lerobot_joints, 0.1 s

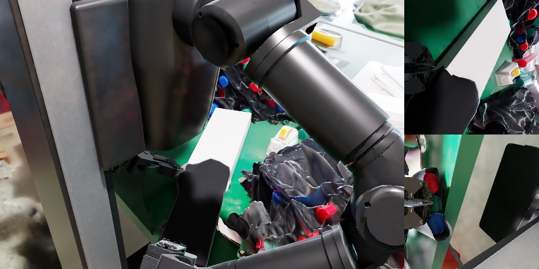R joints -12 -61 136 -112 163 33 71, -65 -149 36, 53 45 -72, -51 85 15, 0. L joints 34 47 -58 -117 13 -9 49, 135 81 25, 80 -26 -54, -31 -95 0, 1. Camera -402 -561 716, 57 59 -57, 72 -70 0
{"right_j1.pos": -12.2, "right_j2.pos": -61.3, "right_j3.pos": 136.2, "right_j4.pos": -112.4, "right_j5.pos": 162.6, "right_j6.pos": 33.1, "right_j7.pos": 70.5, "right_grip.pos": 0, "left_j1.pos": 34.1, "left_j2.pos": 47.2, "left_j3.pos": -58.2, "left_j4.pos": -117.4, "left_j5.pos": 13.5, "left_j6.pos": -9.4, "left_j7.pos": 49.4, "left_grip.pos": 1}

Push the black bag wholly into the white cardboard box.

{"right_j1.pos": -12.8, "right_j2.pos": -61.4, "right_j3.pos": 135.9, "right_j4.pos": -113.5, "right_j5.pos": 163.0, "right_j6.pos": 33.3, "right_j7.pos": 70.3, "right_grip.pos": 0, "left_j1.pos": 34.0, "left_j2.pos": 47.5, "left_j3.pos": -58.3, "left_j4.pos": -117.7, "left_j5.pos": 13.9, "left_j6.pos": -9.2, "left_j7.pos": 48.9, "left_grip.pos": 0}
